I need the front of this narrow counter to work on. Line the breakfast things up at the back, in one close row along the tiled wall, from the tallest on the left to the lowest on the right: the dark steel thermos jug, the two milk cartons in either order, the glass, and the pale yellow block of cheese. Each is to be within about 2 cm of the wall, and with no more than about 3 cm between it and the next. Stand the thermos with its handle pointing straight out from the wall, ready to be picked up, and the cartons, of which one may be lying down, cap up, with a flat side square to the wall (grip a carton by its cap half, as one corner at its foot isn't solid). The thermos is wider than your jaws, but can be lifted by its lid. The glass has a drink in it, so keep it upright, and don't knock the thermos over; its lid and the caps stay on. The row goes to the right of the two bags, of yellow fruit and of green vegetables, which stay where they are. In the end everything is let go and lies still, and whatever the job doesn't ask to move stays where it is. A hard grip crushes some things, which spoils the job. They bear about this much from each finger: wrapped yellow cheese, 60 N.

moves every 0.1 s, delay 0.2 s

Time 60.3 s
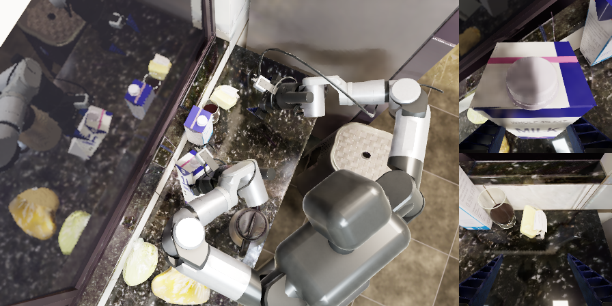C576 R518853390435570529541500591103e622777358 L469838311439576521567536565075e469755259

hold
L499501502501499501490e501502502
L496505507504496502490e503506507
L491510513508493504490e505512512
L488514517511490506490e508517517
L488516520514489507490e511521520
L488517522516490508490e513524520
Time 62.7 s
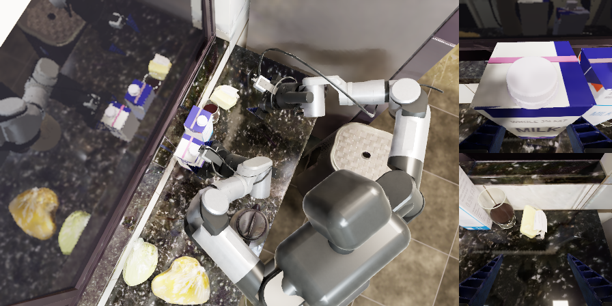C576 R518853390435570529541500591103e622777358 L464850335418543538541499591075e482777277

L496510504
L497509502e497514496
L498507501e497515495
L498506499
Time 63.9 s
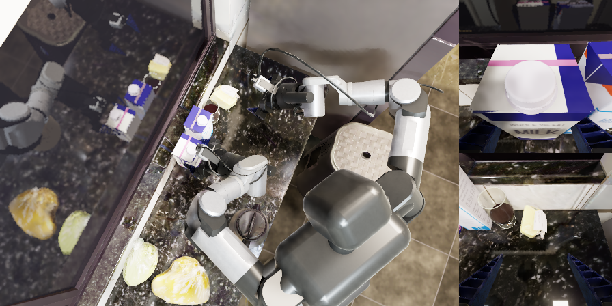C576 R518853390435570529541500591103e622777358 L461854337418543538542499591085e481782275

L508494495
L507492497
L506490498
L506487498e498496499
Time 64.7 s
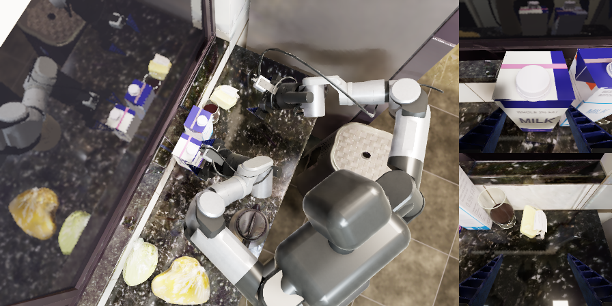C576 R518853390435570529541500591103e622777358 L466847335418543538542499591085e480778275

L505487498
L504487498e504483504
L504486498e505480504
L504484500
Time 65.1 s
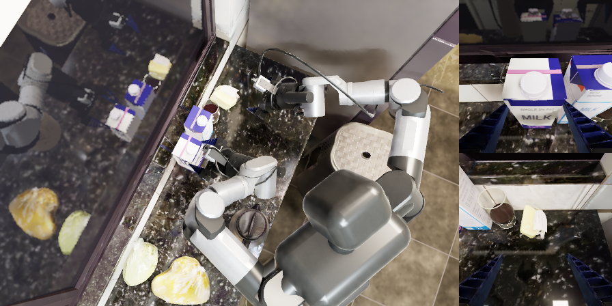C576 R518853390435570529541500591103e622777358 L468843334418544538541499591085e480775275

L503486499
L503485499
L503485499e506480502
L503485499e508477503
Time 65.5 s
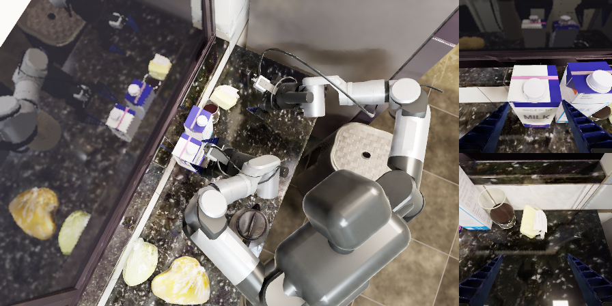C576 R518853390435570529541500591103e622777358 L470836333418543538542499591085e481768276

L503484500
L503487499500500501517
L503486499500500500517
L503485499500500500510e506480499
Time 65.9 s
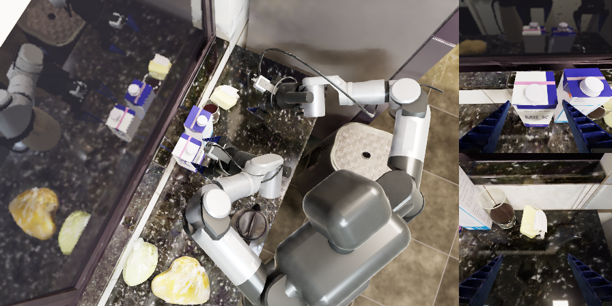C576 R518853390435570529541500591103e622777358 L471831333418543538542499591089e483762277

L502487499e507480500
L502492501
hold
hold
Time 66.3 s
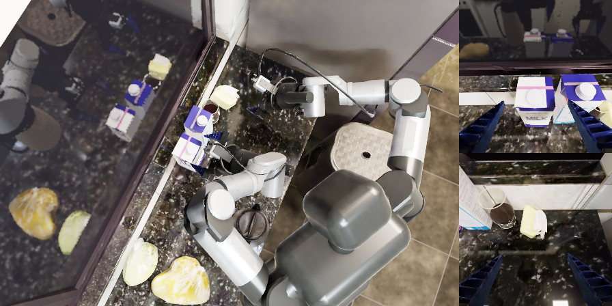C576 R518853390435570529541500591103e622777358 L472826333418543538541499591102e485756276

hold
L501502497499500499500e499499499
L502504491496499496500e495497496
L503506484492498493500e491495492
L506507478490498490500e488494488
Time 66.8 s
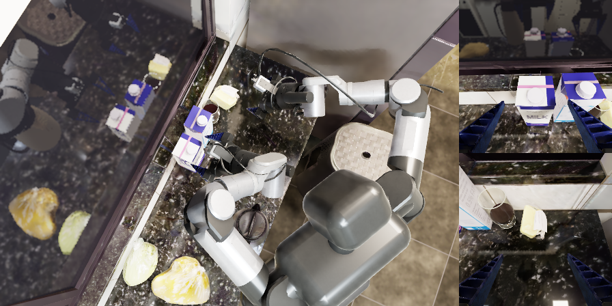C576 R518853390435570529541500591103e622777358 L472827331419546536541501591102e483755275

L511508471488498486500e484492484
L516508466486499483500e482491480
L522505463485501481500e481491477
L528501460485503480500e481491474
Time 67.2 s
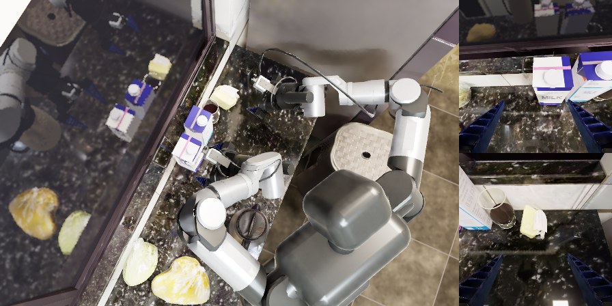C576 R518853390435570529541500591103e622777358 L475830320427564525539509592102e479753270

L533496459486505479500e482490472
L536491459488506478500e482491470
L537487460490507478500e483491468
L538484461491509479500e486492468
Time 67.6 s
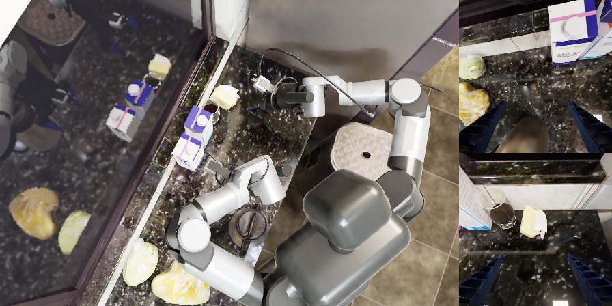C576 R518853390435570529541500591103e622777358 L488829302451587510547516587102e471748259

L536481462493510481500e488493468
L533480464495510483500e490494469
L530481467496509485500e492495472
L526484472497508487500e494496475
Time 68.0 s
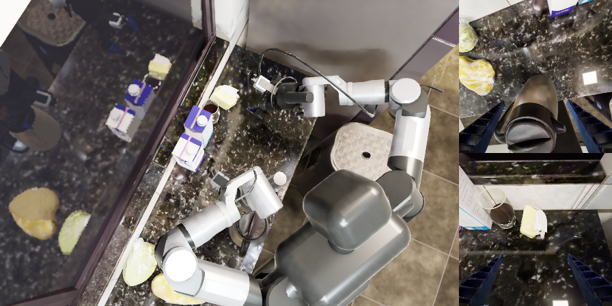C576 R518853390435570529541500591103e622777358 L506821283484599501564509576102e465745244

L520487477498507490500e496497479
L514490483499505493500e497499484
L508494490500503496500e498500490
L503498496e499500495
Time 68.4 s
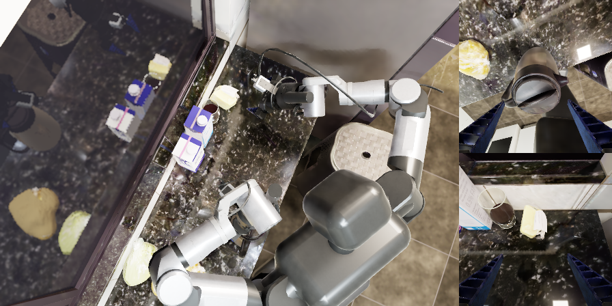C576 R518853390435570529541500591103e622777358 L514816273499600499572502569102e463743236

hold
hold
hold
hold
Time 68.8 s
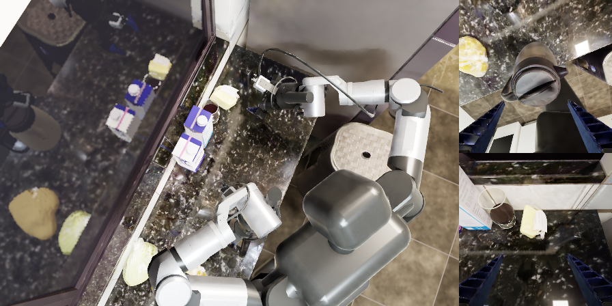C576 R518853390435570529541500591103e622777358 L516815272501600499573500568102e463743234

L500505501
L500510501
L500513500
L500512499
L500510499
L500509500
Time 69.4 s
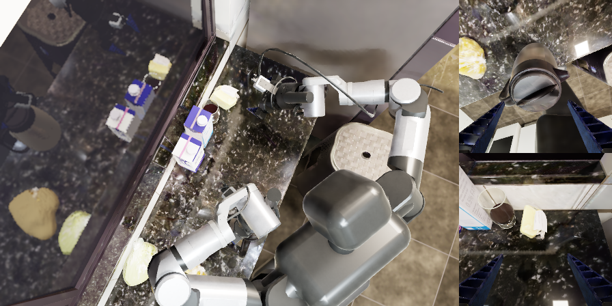C576 R518853390435570529541500591103e622777358 L516819272501600499573500568102e462744235

L501508500
L501507499
L500505499
L499503500500500500460
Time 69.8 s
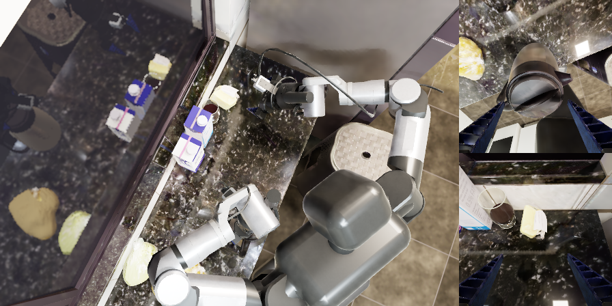C576 R518853390435570529541500591103e622777358 L516822272501600499573500568102e462746236

L500501500500500500460
L500501500500500500460
L500501500500500500460
L500501500500500500460
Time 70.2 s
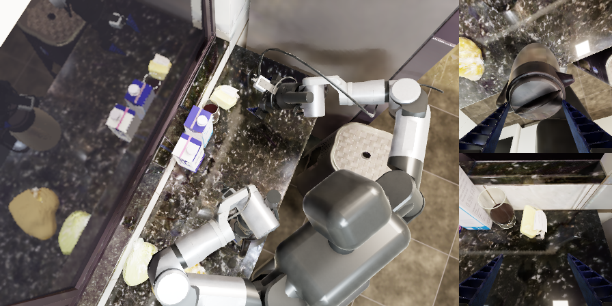C576 R518853390435570529541500591103e622777358 L516822272501600499573500568084e462746236

L500501500500500500460
L500495500
L500489500
L500484501
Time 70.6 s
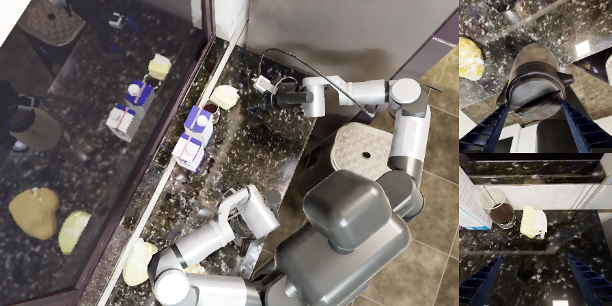C576 R518853390435570529541500591103e622777358 L516822271501600498574500568084e462746236

L499483504
L499486504
L499492503
L500496502
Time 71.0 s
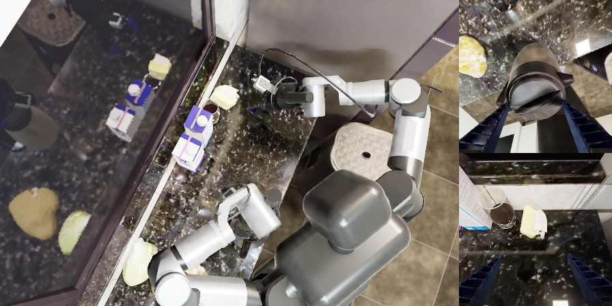C576 R518853390435570529541500591103e622777358 L516817271501600498574501568084e463744235

L500498501
L499498502
L499498502
L499498502
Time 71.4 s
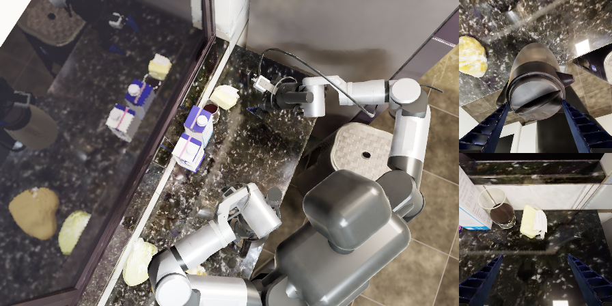C576 R518853390435570529541500591103e622777358 L516816271501600498574500568084e463743235

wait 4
L499499504500497499490e499501500
L494497515501490499490e499503500
L486495528502480498490e497506501
L475495539502471497490e496509501
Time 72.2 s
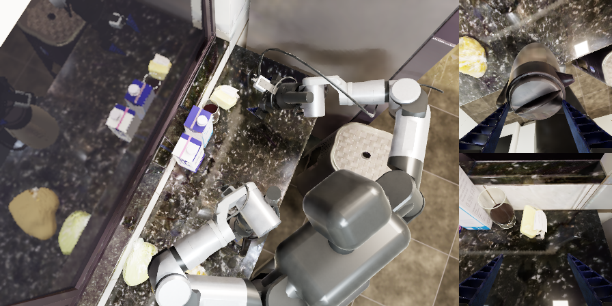C576 R518853390435570529541500591103e622777358 L515815274502600500569499572084e462744235

L465496544502464497490e496511501
L453498544501460497490e495512501
L443502539500457497490e495513501
L437506531498455498490e495513501
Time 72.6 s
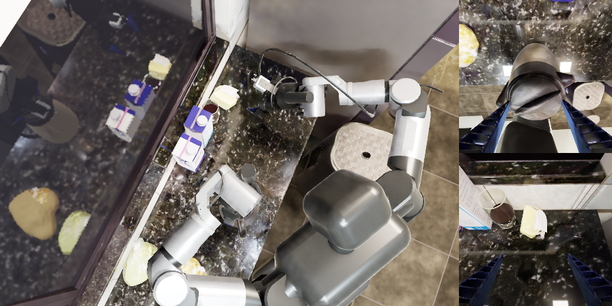C576 R518853390435570529541500591103e622777358 L503813290504600504533495594084e461747235

L434509521497457499490e496512501
L437512511496461500490e496511501
L445512503496467500490e497510500
L458510498497475500490e498508499
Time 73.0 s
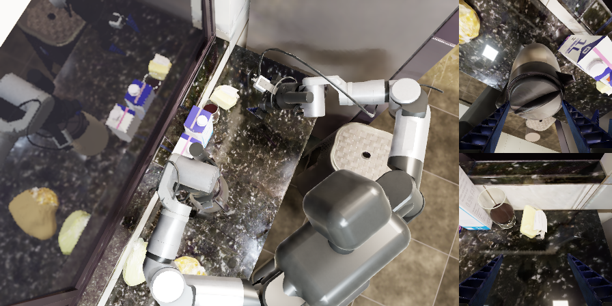C576 R518853390435570529541500591103e622777358 L473816302502600504463498593084e459753235

L476507498498485500490e499505500
L491503499499494500490e499502500
hold
hold
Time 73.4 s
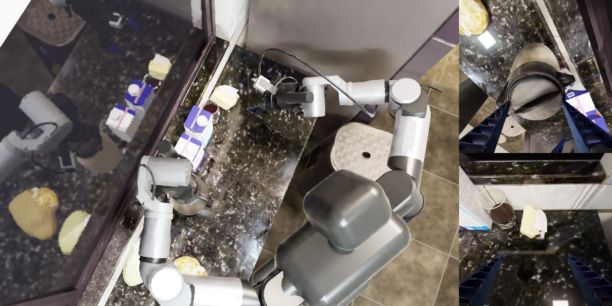C576 R518853390435570529541500591103e622777358 L461818301502600501441500581084e459755235

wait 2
L497501505
L493501509
L490503510
L489505508
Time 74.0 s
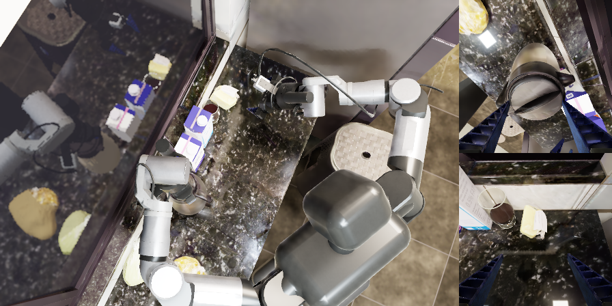C576 R518853390435570529541500591103e622777358 L460819303502600501441501581084e459756237

L493503505
L497505503e502495502
L498507502e502495501
L497505501
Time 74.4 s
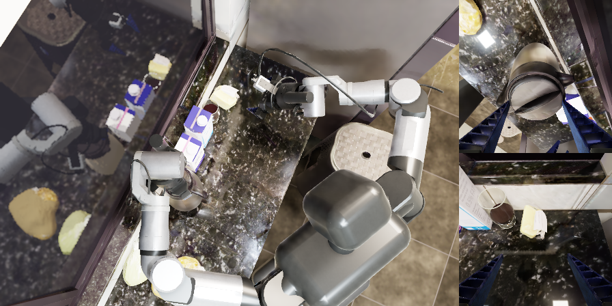C576 R518853390435570529541500591103e622777358 L457821306502600500441501581084e459756239

L497503501
L498502501500500501519
L499502500500501501519
L499502500500501500516
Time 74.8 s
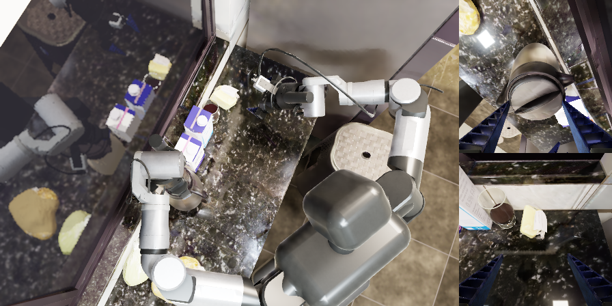C576 R518853390435570529541500591103e622777358 L456822306502600501441500581086e460755240

L500502499
L500502499
L500503498
L500502498
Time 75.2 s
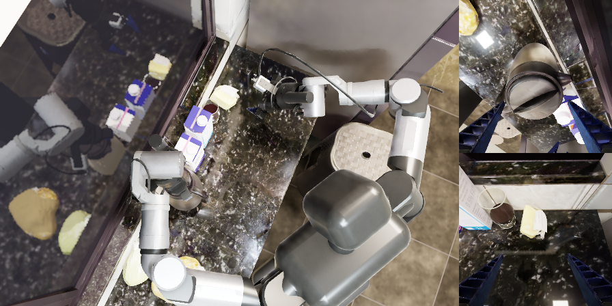C576 R518853390435570529541500591103e622777358 L456822306501600501442500581102e460755240

L500496499
L500490499
L502486499
L504485499
L504485499
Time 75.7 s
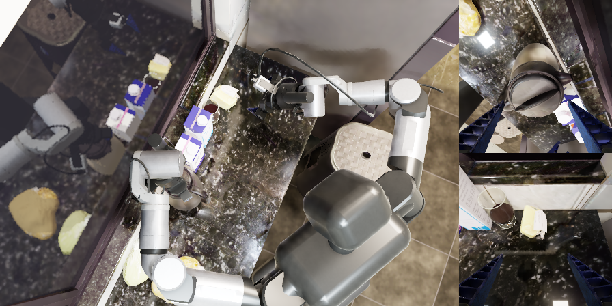C576 R518853390435570529541500591103e622777358 L457819306502600501442501581102e460754240

L504485498e504487497
L504485498e504486497
L501490499
L504492498
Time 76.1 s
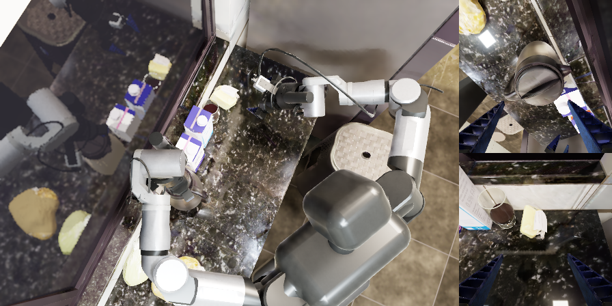C576 R518853390435570529541500591103e622777358 L459813305502600501442500581102e461751239

L506489496
L507487496
L506486497
L506486497e504487496
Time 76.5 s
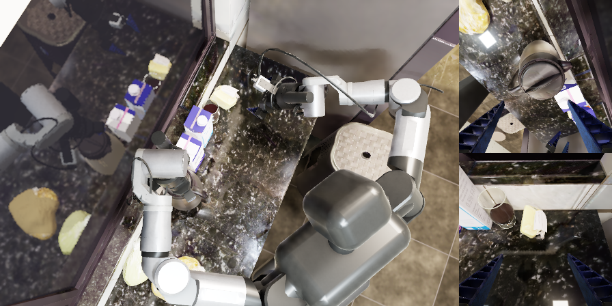C576 R518853390435570529541500591103e622777358 L461809304502600501442500581102e462748238

L507486498e505487496
L504489498
L505490497
L506489496
